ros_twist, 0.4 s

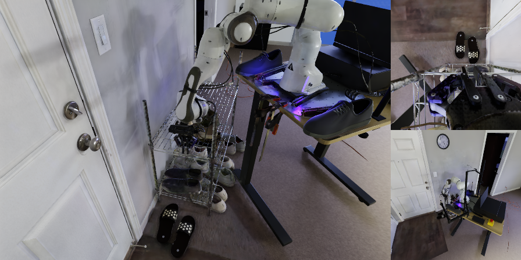R 543 -110 -306, 10 26 -96, 79 -61 -8, 24. Camera 827 752 570, -29 -73 -62, -93 37 0

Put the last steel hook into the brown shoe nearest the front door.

twist: {linear: {x: 0.009, y: 0.014, z: -0.020}, angular: {x: 0.00, y: 0.00, z: 0.00}}
gripper: {position: 0.023}
